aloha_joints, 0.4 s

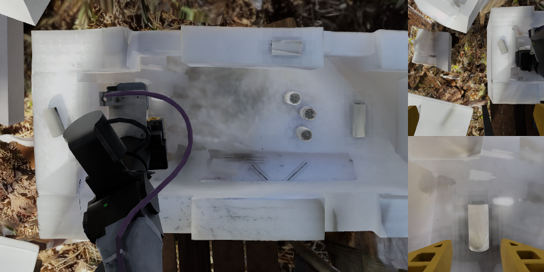R joints 28 117 61 -12 10 23, 379 19 44, 40 3 -91, 5 -100 -1, 36. L joints 14 77 98 -83 5 12, 275 200 389, 48 2 -88, 1 -100 -1, 93. Camera 442 -113 869, -10 3 -99, 0 -100 -3
[0.238, 1.349, 1.719, -1.451, 0.095, 0.206, 1.00, 0.481, 2.038, 1.061, -0.212, 0.166, 0.401, 0.38]

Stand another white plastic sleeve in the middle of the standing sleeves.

[0.238, 1.349, 1.719, -1.451, 0.095, 0.206, 1.00, 0.475, 2.060, 1.063, -0.183, 0.170, 0.399, 0.39]
